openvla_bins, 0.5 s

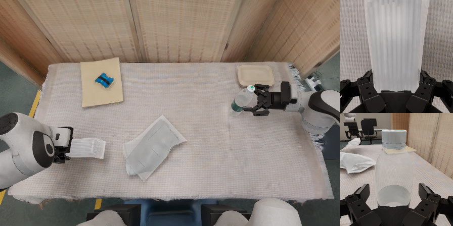R 332 -62 826, -94 -7 32, 20 -90 38, 85. L -431 153 795, 2 38 92, 4 92 -38, 70. Camera 873, -2 -39 -92

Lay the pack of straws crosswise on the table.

128 128 128 128 128 128 255 129 140 155 127 127 129 90
